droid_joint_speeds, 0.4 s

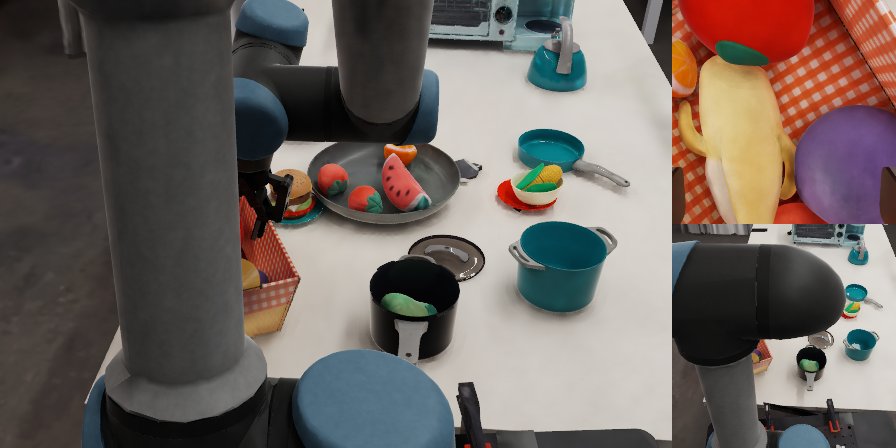R joints -172 -81 129 -143 -74 10, 418 262 137, 4 28 -96, -2 -96 -28, 79. Camera -405 -55 737, 80 17 -57, 20 -98 0

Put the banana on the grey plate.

[0.01, 0.03, -0.04, -0.01, 0.05, -0.09, 0.00]
